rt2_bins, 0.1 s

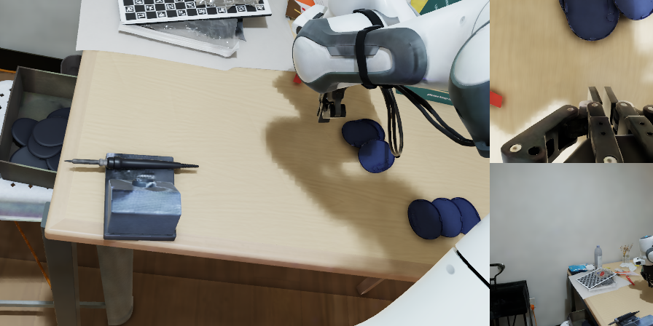R 519 -384 63, -8 -17 -98, -96 29 3, 9. Camera 39 193 867, 42 -40 -82, -34 -90 26

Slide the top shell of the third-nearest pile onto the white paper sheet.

0 124 117 127 132 128 127 229
